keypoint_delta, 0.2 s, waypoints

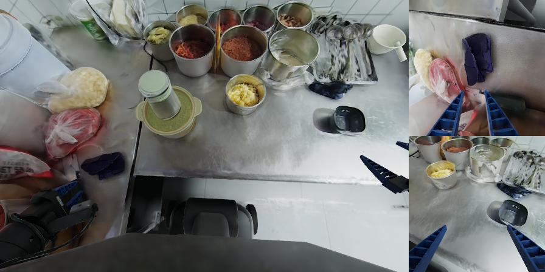R 437 402 76, -26 61 75, 94 -1 33, 101. L -424 490 -13, -9 78 62, 11 63 -77, 33. Camera 613, -4 95 30, 100 4 0

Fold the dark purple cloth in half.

done
